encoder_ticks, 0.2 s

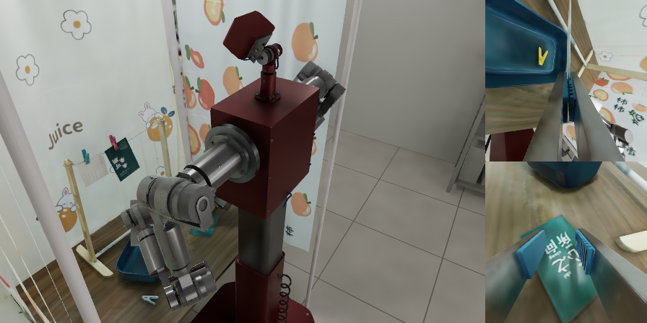R joints 118 -113 113 49 18 -69 84, 339 -98 48, 16 71 -68, 97 -23 0, 36. L joints -76 -89 119 -125 -10 72 -68, 371 173 205, 44 -51 -74, 48 -56 68, 1. Camera -437 756 1142, 46 -68 -58, -83 -56 0
3389,765,3337,2606,2258,1258,3004,36,1180,1038,3404,631,1933,2872,1279,1

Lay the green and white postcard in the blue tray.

3389,765,3337,2606,2258,1258,3004,36,1190,1040,3389,702,1916,2797,1310,0
